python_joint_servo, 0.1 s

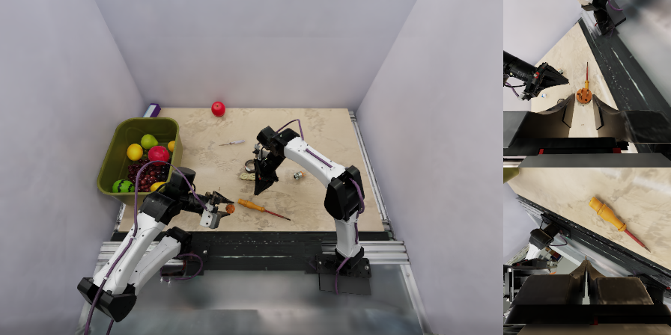R joints 43 119 108 -74 -34 32, 211 40 164, -33 46 -83, 13 -85 -52, 3. L joints -20 36 42 -55 57 78, 113 128 215, 2 -91 -41, -85 20 -49, 33. Camera -163 31 953, 51 4 -86, 9 -100 1
right.servo_j([0.746, 2.071, 1.880, -1.285, -0.590, 0.551])
right.gripper.move(0.003)
left.servo_j([-0.358, 0.635, 0.733, -0.958, 1.001, 1.353])
left.gripper.move(0.033)

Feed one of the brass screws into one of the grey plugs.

right.servo_j([0.708, 2.014, 1.867, -1.364, -0.587, 0.692])
right.gripper.move(0.000)
left.servo_j([-0.439, 0.740, 0.638, -0.650, 1.008, 1.102])
left.gripper.move(0.000)
